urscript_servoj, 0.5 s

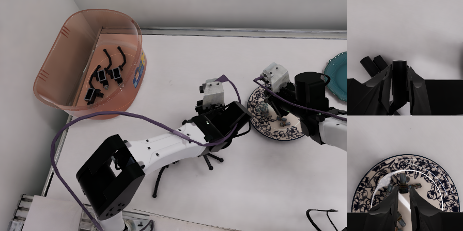R joints 17 101 49 17 -16 -21, 418 -142 81, 67 49 -56, 66 -73 16, 15. L joints -52 110 71 -22 -47 -49, 355 50 91, 78 23 -59, 23 -97 -7, 22. Camera 2 3 876, 40 18 -90, 7 -98 -16
servoj([0.2903, 1.7655, 0.8508, 0.3027, -0.2845, -0.3690]) # right
rq_move(211) # right
servoj([-0.9163, 1.9268, 1.2442, -0.3758, -0.8172, -0.8510]) # left
rq_move(191) # left

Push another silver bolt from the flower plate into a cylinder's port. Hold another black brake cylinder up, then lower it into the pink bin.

servoj([0.4544, 1.6366, 0.7442, 0.4426, -0.2622, -0.7065]) # right
rq_move(255) # right
servoj([-0.7477, 1.5273, 0.8261, 0.0662, -0.3794, -0.2420]) # left
rq_move(255) # left
